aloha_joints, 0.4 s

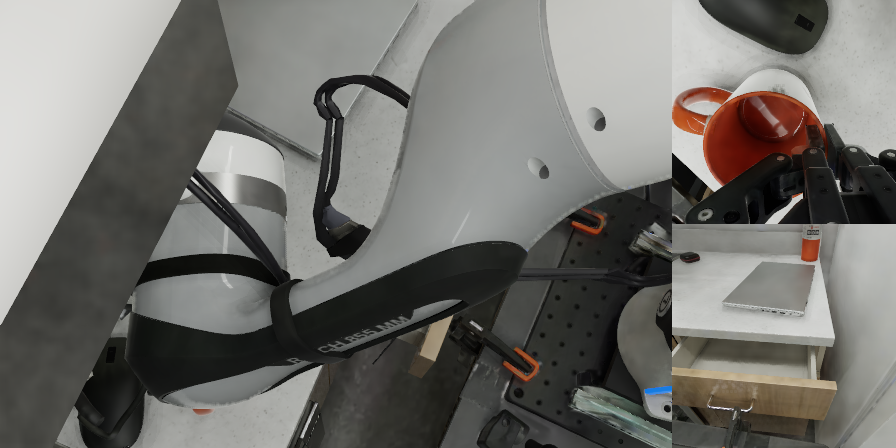R joints -3 10 28 -120 -6 128 151, 516 226 274, -1 -1 -100, 83 -56 0, 5. Camera 294 311 1058, 13 -27 -95, -90 -43 0
[-0.052, 0.180, 0.482, -2.100, -0.102, 2.235, 2.640, 0.06]

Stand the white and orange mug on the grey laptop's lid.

[-0.057, 0.122, 0.485, -2.065, -0.059, 2.161, 2.609, 0.00]
